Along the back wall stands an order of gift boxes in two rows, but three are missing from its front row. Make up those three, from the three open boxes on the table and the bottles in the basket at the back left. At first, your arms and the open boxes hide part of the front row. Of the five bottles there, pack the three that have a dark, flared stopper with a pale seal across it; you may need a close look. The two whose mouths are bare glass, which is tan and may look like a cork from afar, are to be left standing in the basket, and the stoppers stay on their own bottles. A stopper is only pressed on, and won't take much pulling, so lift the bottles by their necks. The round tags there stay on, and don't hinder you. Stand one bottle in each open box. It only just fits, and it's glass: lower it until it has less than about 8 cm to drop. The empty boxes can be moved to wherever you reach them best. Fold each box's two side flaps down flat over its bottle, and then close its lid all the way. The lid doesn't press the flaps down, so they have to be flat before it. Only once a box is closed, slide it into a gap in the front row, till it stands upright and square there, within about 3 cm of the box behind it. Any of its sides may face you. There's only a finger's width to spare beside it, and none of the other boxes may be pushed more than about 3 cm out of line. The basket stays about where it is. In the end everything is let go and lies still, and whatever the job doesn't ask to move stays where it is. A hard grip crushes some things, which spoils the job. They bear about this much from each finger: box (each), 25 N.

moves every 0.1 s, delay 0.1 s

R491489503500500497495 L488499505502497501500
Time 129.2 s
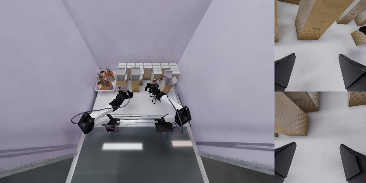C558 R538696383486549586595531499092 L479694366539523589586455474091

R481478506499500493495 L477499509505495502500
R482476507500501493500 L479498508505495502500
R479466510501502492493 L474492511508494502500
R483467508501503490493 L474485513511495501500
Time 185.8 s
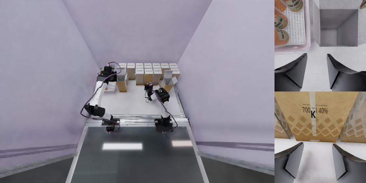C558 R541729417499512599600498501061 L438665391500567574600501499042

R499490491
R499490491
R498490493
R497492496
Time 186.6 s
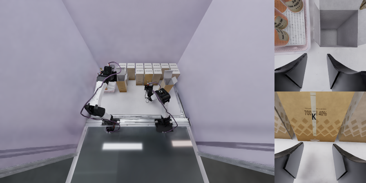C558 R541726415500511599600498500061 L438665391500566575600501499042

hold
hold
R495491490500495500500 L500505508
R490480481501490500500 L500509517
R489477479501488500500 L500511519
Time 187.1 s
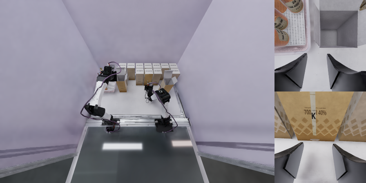C558 R541726413500511599600498500061 L438665392500566575600501500042

R484468478502485501500 L501512522
R481469476501482500500 L501508523
R481478473499481498500 L501504523
R479478470498480497500 L501505523
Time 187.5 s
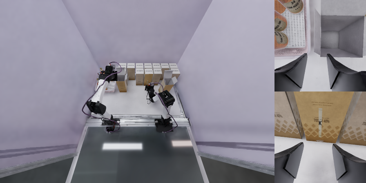C558 R539714407489507599599501511061 L437670398499568573600501501042

R478478470498479497500 L502505523502503500500
R479482469498480496500 L503503521503503500500
R479482468498479496496 L503504518503503500500
R478483468497479496500 L503506516503503500500
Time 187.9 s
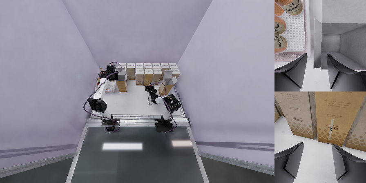C558 R534703399474503596597502526061 L437675403498569572600501501042

R479487469496479495500 L503507513503502500500
R479486467496479495500 L502513511
R479487466496479495500 L502519509
R480492467495479494500 L502520508
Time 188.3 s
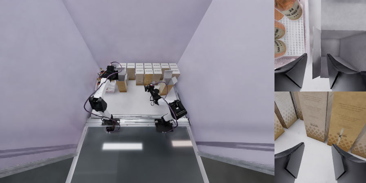C558 R530691390459500591591502541058 L437677407499567575600501501042

R480491466496479494500 L504516507500502500490
R479491466496479494500 L506512506500502500490
R480490468496480495500 L507509505500502500493
R479485468497479496495 L507507504500502500472
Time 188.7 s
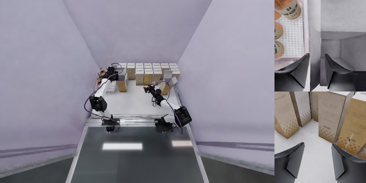C558 R526684381445500583583501555058 L437681408499567574600501501033

R479479468497479496495 L506506502500502500472
R479476470498479497500 L506506501499502500481
R479473468499479497500 L506505500
R479474467498479497500 L506505500
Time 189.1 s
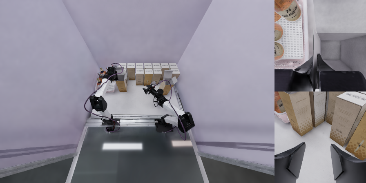C558 R521674371430499572572501570054 L437681409499566575600501501003

R480479468497479497500 L506504500
R481479470498480497500 L505504500
R483482473498482497500 L503504500
R484485475497484497500 L503504500
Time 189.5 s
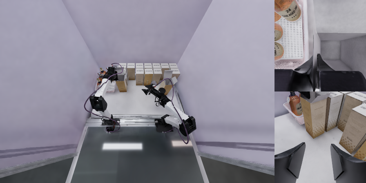C558 R517666364421498561561500579054 L437681409499566575600501501003

R487490481497487497500 L502504499
R491496488498491497500 L502503499
R494501494498494498500 L501503498
R495503497498495498500 L501503498
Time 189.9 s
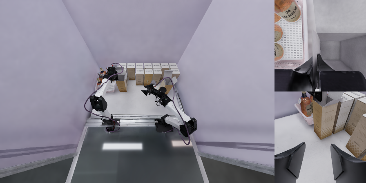C558 R514662359416499554554501584054 L438681410499565576600501500003

R495502498498496498500 L501503498
R495502498499496498500 L500497498
R496501500499497498500 L500493497
R497501501 L500492496
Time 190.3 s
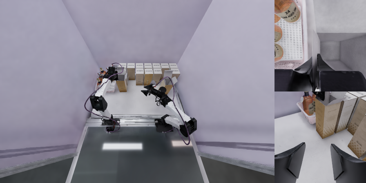C558 R514662358414500552552501586054 L438681410499566575600501500003

R498502501 L499489495
R499502501 L499486496
L499483497
L499480498
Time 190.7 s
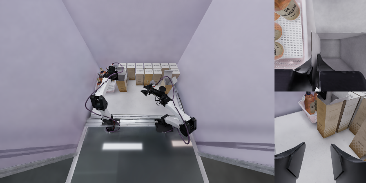C558 R513663358413502550550501587054 L438681409499569573600502500003

L499477499503500499500
L499475499504500499500
L499476501506500499500
L499476502507500499500
